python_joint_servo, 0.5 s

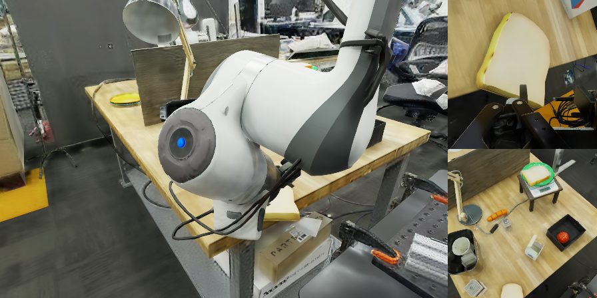R joints 34 26 22 -135 -54 112 -70, 314 216 83, 31 -70 -65, -33 -72 61, 55. Camera 1 554 420, 73 -50 -46, -58 -82 -4
arm.servo_j([0.590, 0.462, 0.383, -2.350, -0.948, 1.953, -1.226])
arm.gripper.move(0.055)

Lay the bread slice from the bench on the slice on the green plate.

arm.servo_j([0.802, 0.868, 0.368, -2.090, -1.067, 1.567, -1.629])
arm.gripper.move(0.056)
